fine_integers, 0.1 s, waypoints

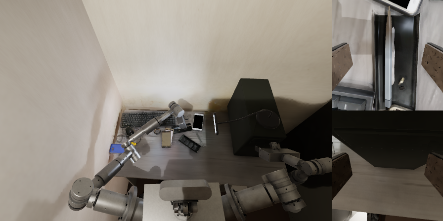R 250 -488 276, 57 4 -82, -2 -100 -6, 78. L 543 -74 54, 5 -31 -95, -98 -18 0, 75. Camera -84 43 1230, 54 1 -84, -2 -100 -3
25000,-48802,27648,-29502,523,-9247,7800,54273,-7431,5383,22378,-18718,3538,7462

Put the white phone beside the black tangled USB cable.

24975,-48795,27621,-29507,530,-9227,7800,54273,-7431,5551,22341,-18673,3471,7761
